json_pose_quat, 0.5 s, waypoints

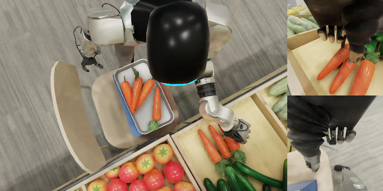R -47 -275 145, 30 55 -78, -1 82 57, 72, tips -17 -65 142, -16 -158 135, 5 -90 98, 16 -93 90, 31 -98 80. L 325 255 313, 28 -21 -94, 36 93 -10, 45, tips -18 78 139, -18 137 134, -3 95 93, 11 100 86, 25 101 78. Camera 230 -67 1159, -11 1 -99, 10 100 0
{"right": {"position": [-0.047, -0.275, 0.145], "rotation": [0.145, 0.039, 0.944, 0.295], "gripper": 0.072, "thumb": [-0.017, -0.065, 0.142], "index": [-0.016, -0.158, 0.135], "middle": [0.005, -0.090, 0.098], "ring": [0.016, -0.093, 0.090], "little": [0.031, -0.098, 0.080]}, "left": {"position": [0.325, 0.255, 0.313], "rotation": [0.159, 0.174, 0.968, -0.080], "gripper": 0.045, "thumb": [-0.018, 0.078, 0.139], "index": [-0.018, 0.137, 0.134], "middle": [-0.003, 0.095, 0.093], "ring": [0.011, 0.100, 0.086], "little": [0.025, 0.101, 0.078]}}

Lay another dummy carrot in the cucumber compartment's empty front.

{"right": {"position": [-0.047, -0.275, 0.146]}, "left": {"position": [0.315, 0.195, 0.317], "rotation": [0.160, 0.503, 0.849, 0.013], "gripper": 0.048, "thumb": [-0.018, 0.078, 0.138]}}
